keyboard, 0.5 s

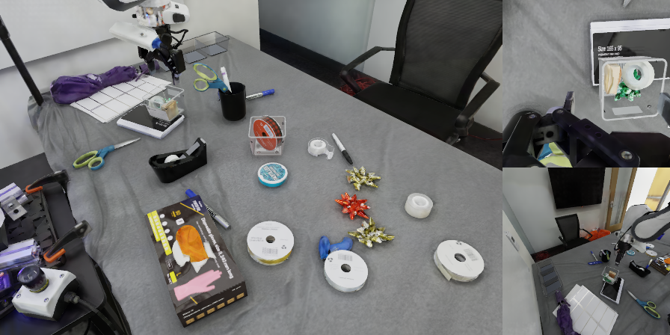R -280 445 891, -11 99 7, -84 -13 53, 88. Camera 615, -4 67 74, 100 6 0

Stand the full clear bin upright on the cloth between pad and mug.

> d1 f36 w6 q2 x54
